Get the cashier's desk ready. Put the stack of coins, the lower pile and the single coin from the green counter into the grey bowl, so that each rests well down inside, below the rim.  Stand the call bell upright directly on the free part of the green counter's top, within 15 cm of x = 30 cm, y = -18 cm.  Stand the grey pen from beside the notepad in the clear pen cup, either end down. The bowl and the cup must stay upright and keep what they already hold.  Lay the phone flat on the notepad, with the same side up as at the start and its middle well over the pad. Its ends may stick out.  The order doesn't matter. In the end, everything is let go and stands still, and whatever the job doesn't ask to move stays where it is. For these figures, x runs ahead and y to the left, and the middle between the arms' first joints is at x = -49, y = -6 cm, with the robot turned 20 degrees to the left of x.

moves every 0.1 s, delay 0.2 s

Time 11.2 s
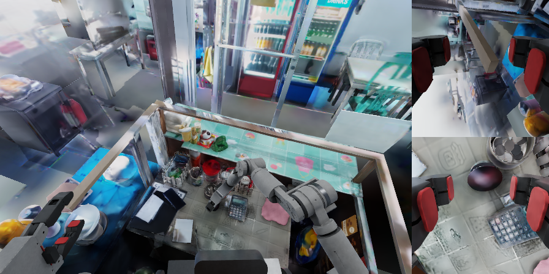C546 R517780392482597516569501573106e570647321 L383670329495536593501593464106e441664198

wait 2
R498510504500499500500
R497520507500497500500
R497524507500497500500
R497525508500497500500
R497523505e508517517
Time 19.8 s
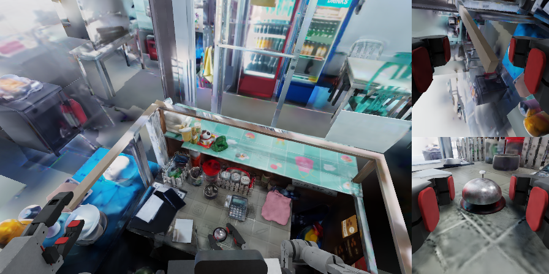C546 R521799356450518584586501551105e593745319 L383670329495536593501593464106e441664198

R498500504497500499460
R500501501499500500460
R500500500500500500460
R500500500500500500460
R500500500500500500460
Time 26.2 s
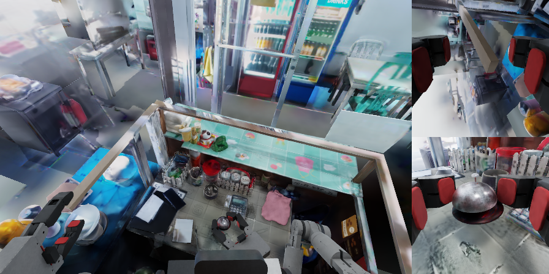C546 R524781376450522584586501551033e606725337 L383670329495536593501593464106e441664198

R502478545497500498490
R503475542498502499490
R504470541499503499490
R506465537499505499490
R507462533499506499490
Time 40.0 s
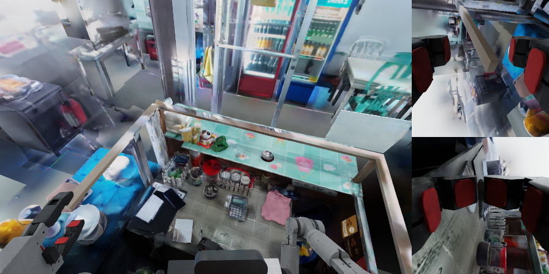C546 R491783339419525554488404526001e599724337 L383670329495536593501593464106e441664198

R504478550487511504499
R502478550487511505499
R501478551486512506499
R498479549485513508499
R497479550484515509499
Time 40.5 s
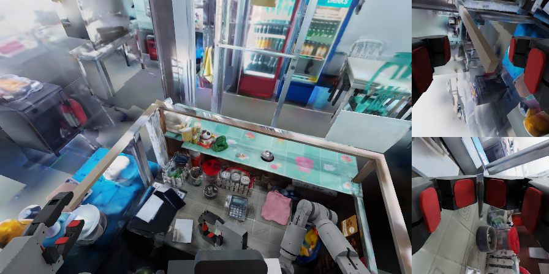C546 R492772365429534561502414550001e608705346 L383670329495536593501593464106e441664198

R496479549484516510499
R495481547484516511499e499478503
R492481545483516512499e495479502
R492483541483515511499
R491482541484516512499
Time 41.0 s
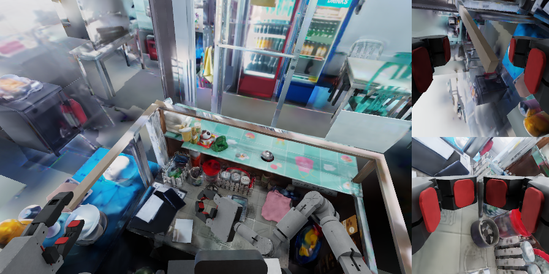C546 R490762391441542569535436569001e612693348 L383670329495536593501593464106e441664198

R492485540484516512499
R491485540484516512499e483473499
R489483539485516512499e479466497
R490487543486515511499
R489488546487514511499
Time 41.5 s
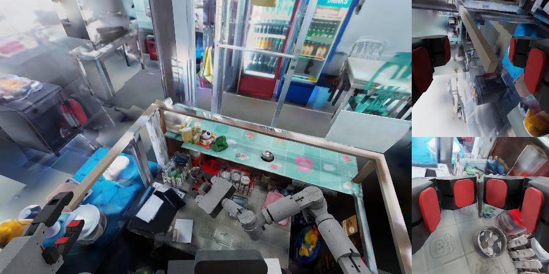C546 R485752416453552571570473566001e604683348 L383670329495536593501593464106e441664198

R487493547489511510499e475484494
R489499551492510508499e470484492
R487499544495508507499
R490500538496506505499
R494502521498503502499e482497494
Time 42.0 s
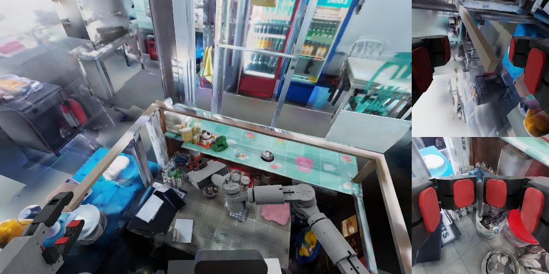C546 R479749439458557571585496553001e593676345 L383670329495536593501593464106e441664198

R497502504e493494497
hold
hold
hold
hold
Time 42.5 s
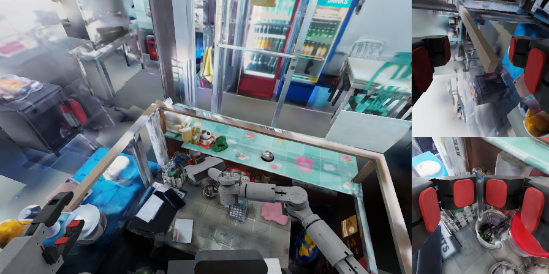C546 R476750446459558570587501550001e586677343 L383670329495536593501593464106e441664198

R506504496
R511509492
R507518495
R502525499e498499499
R501527500e494497497
R501527500
R500523500
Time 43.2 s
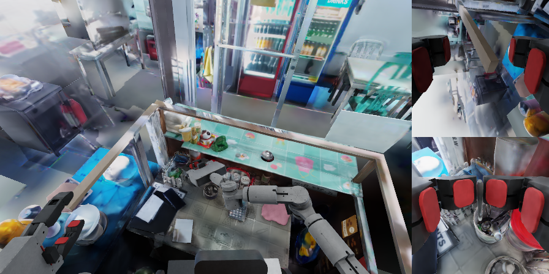C546 R479759444459558570587501550001e588678344 L383670329495536593501593464106e441664198

R500520500
R500519500e496504499
R500517500e495502498
R499510499500499500540
R499502499500499500540
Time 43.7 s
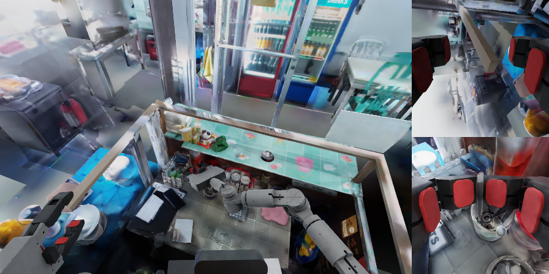C546 R479771444459558570587500550001e586682344 L383670329495536593501593464106e441664198

R500500500500500500540
R501500501500500500540
R500500500500500500540
R500500499500500500530
R500500500500500500517
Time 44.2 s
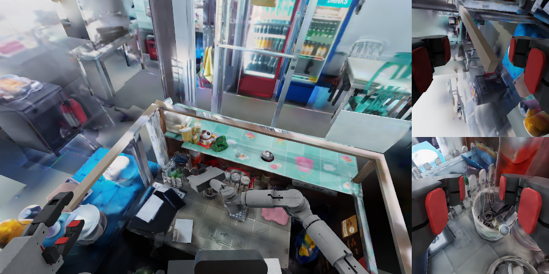C546 R479771444458558570586501551089e586682344 L383670329495536593501593464106e441664198

R500500501500500500505
hold
hold
hold
hold
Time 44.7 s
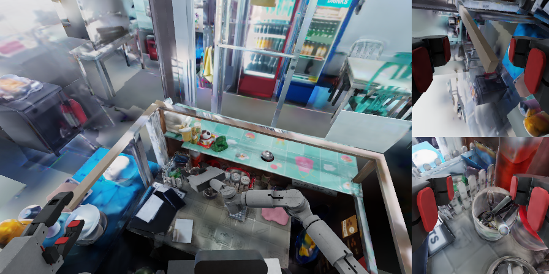C546 R479771444458558570586501551106e587682344 L383670329495536593501593464106e441664198

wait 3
R507489489
R513478479
R520471474498504503500
R527468474497509506500
R531471478495514511500
R531476481492518514500e515474496
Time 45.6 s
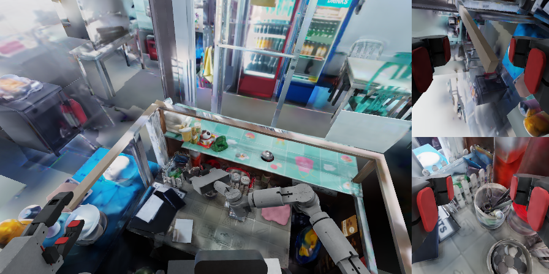C546 R486760433460558571589506545106e594672345 L383670329495536593501593464106e441664198

R532476482492519515500e510471493
R533476483492520515500
R533477485492520514500
R532481484492520515500
R532481488493520515500e508474490
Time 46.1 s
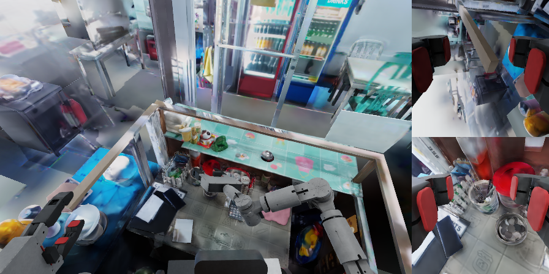C546 R503748423470560574593536509106e602659343 L383670329495536593501593464106e441664198

R532484491493520515500e506470487
R532487494494520515500
R533488497495520514500
R532491499495520515500e505481490
R533493502495521515500e504477487
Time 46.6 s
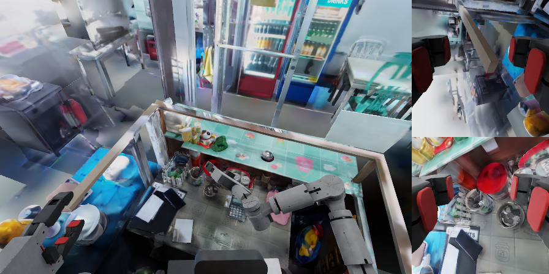C546 R518740419480562576578557474106e606650339 L383670329495536593501593464106e441664198

R532492505495521514500
R532496505495521514500
R533498505495521514500e505486491
R533498506495521514500e504482487
R532497507496521515500
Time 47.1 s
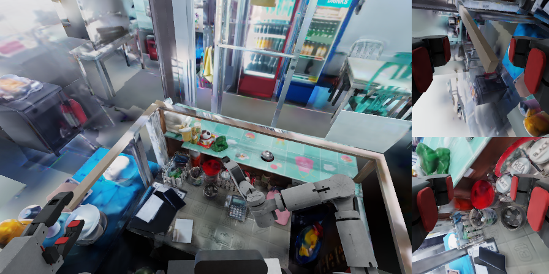C546 R537737421494567574540570441106e610643335 L383670329495536593501593464106e441664198

R532497507496521514500
R533502515496519512500e506492494
R532507522496517511500e505493494
R524513527497509507500
R515515531499502502500
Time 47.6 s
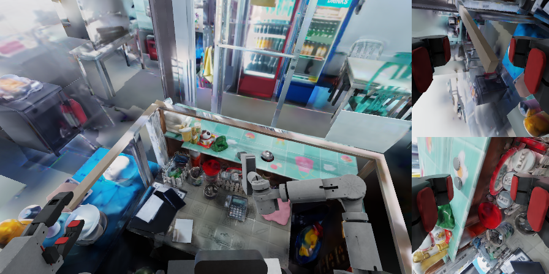C546 R554738428504572569498569428106e613639333 L383670329495536593501593464106e441664198

R507509519e498504503
R502503504e496497498
hold
hold
hold
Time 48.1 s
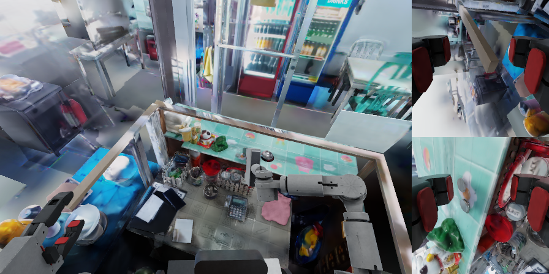C546 R559741436504573569494569427106e614641333 L383670329495536593501593464106e441664197

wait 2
Le499500499
L501502500500501499500e495501497
L503504500501503497500e489503495
L505506500501504496500e482505492
L507508500501505495500e477507490
L508510500501507494500e471508489
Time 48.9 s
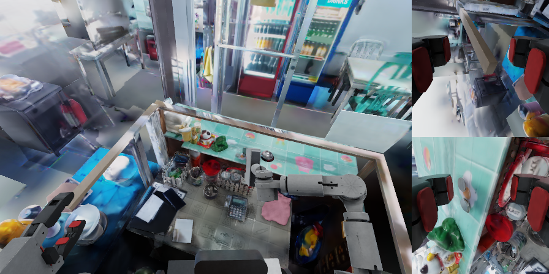C546 R558741436504573569494569427106e614641333 L384671329499535594503594465106e436666195

L510511501500509493500e464510489
L514513502500510492500e459514489
L516514502501511492500e457519491
L519516503501513493500e453521494
L522517503500514493500e449523497
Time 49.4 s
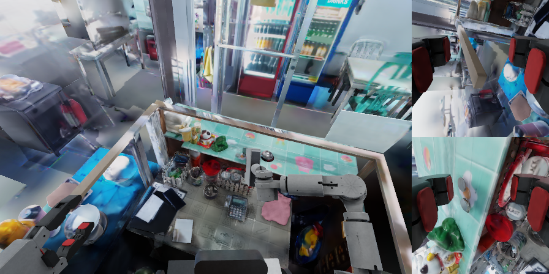C546 R558741436504573569494569427106e614641333 L390678329519532593510593465106e417672191

L525517504500515494500e445526502
L528518505500516495500e441528508
L531519505499517495500e439529515
L534519505498519497500e437528522
L536520505499520499500e437527530
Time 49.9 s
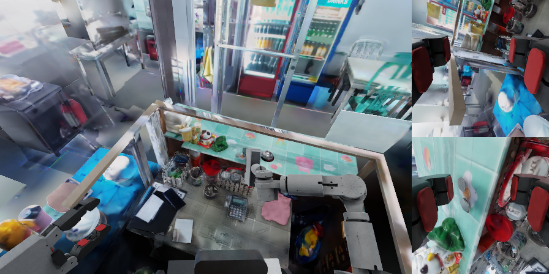C546 R558741436504573569494569427106e614641333 L402686331545529584510592463106e392684192

L537520505499520501500e441527537
L538521504499520503500e443523545
L538521503499520505500e448520551
L537523503499519508500e452514557
L537523503500519510500e456509563
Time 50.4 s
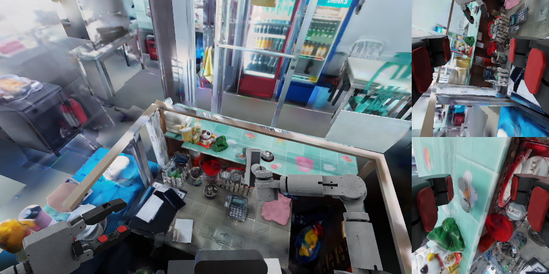C546 R558741436504573569494569427106e614641333 L423698334574533559493591459106e358697213

L535523503501519511500e463502567
L533523503502518513500e469494570
L528524505502516516500e476488570
L525523506503515517500e482480572
L522523507504514518500e490475568
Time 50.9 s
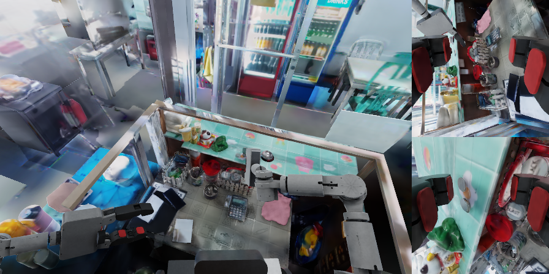C546 R558741436504573569494569427106e614641333 L440710335580548535464587466106e340699243

L518522510506513519500e497469566
L514520513506511519500e504465560
L511518514507510519500e510462556
L508516516508509520500e515459551
L506513518509507520500e520458545
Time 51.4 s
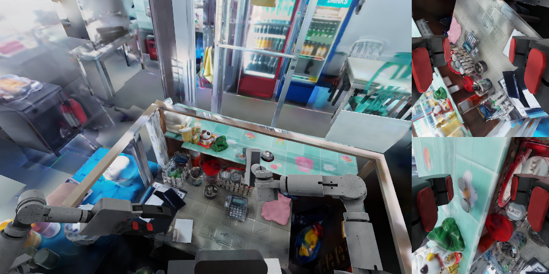C546 R558741436504573569494569427106e614641333 L450722340567571523431570485106e336684277

L504509520509506519500e523459537
L503506521509506517500e525460531
L501504521510505516500e526463525
L500502520510503515500e527465520
L500499520509503514500e527468516
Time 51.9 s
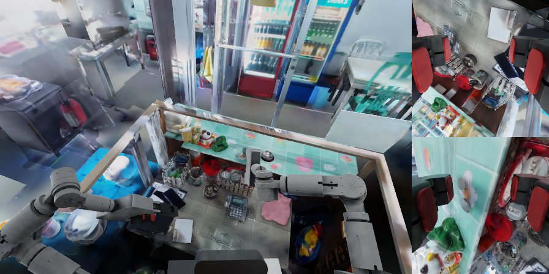C546 R558741436504573569494569427106e614641333 L452727351540587529409541505106e348662299

L500497519509503512500e526471513
L500497516508502510500e523476509
L500496514507501509500e521479506
L500496511505501507500e518483505
L500497508504501505500e512489503
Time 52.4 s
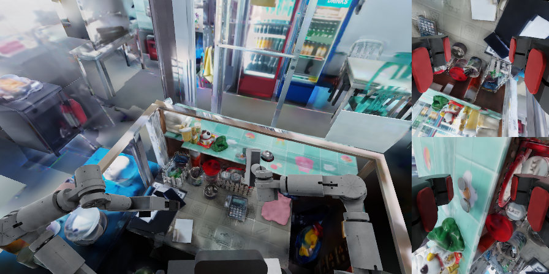C546 R558741436504573569494569427106e614641333 L451727360523588541403519513106e360648305

L500498505502501503500e507494501
L500499502e502498500
hold
hold
hold
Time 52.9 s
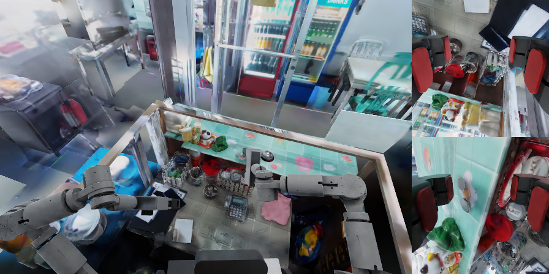C546 R558741436504573569494569427106e614641333 L451726363519588544402514514106e365644308

hold
L496512511501499504500
L491525523501499508500
L487534532501499511500
L485539535501499513500
L485540536502498513500
L486541536502498513500
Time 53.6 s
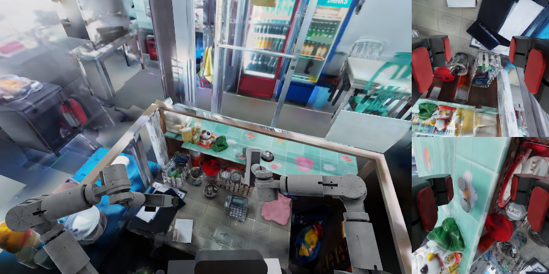C546 R558741436504573569494569427106e614641333 L446737373506589545401501513106e372643313

L485540536501499513500
L485540535501499513500
L486540536501499513500
L486541536501499513500
L485540536502499512500
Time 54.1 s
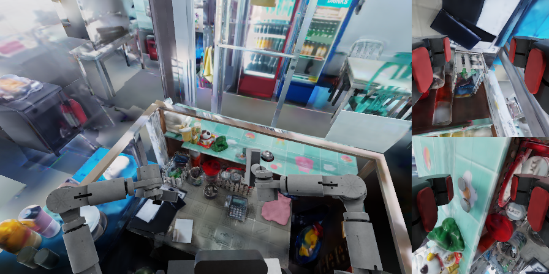C546 R558741436504573569494569427106e614641333 L438759392483587547403476509106e391647326

L486541535501499512500
L486541534501499508500
L487541532500500504500
L493533520
L499526508
